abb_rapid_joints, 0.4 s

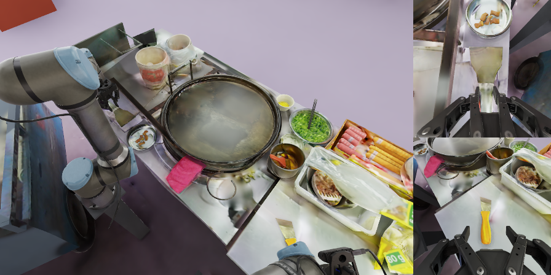R joints -117 -80 -132 -53 119 -77, 341 -479 124, 32 40 -86, 78 -62 0, 87. L joints -25 -97 -121 -59 85 153, 319 625 37, 1 -18 -98, -100 -4 0, 36. Camera 53 -290 938, 42 38 -83, 67 -74 0
T_ROB_R: MoveAbsJ [-116.7,-79.9,-131.8,-52.5,119.0,-77.1], vmax, fine, tool0;
T_ROB_R: g_MoveTo 87.3;
T_ROB_L: MoveAbsJ [-25.1,-97.3,-120.8,-59.3,85.3,153.1], vmax, fine, tool0;
T_ROB_L: g_MoveTo 36.3;

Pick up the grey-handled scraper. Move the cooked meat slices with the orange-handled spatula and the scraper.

T_ROB_R: g_MoveTo 87.6;
T_ROB_L: MoveAbsJ [-23.7,-105.2,-118.2,-59.3,83.3,155.8], vmax, fine, tool0;
T_ROB_L: g_MoveTo 0.3;
